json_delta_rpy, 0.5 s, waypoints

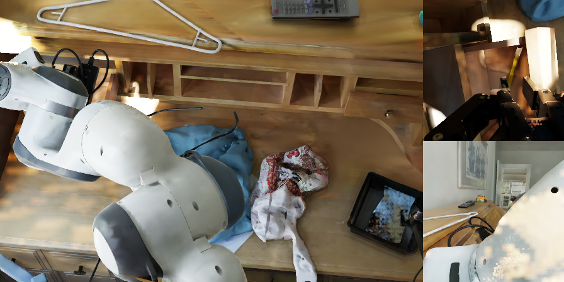R 549 487 267, 59 -7 -81, -81 2 -59, 20. Camera -188 -26 1352, 54 14 -83, 26 -97 0

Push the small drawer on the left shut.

{"arm": {"position": {"x": -23.8, "y": -7.3, "z": 7.3}, "rotation": {"roll": 8.5, "pitch": 0.1, "yaw": -9.0}, "grip": 0.23}}
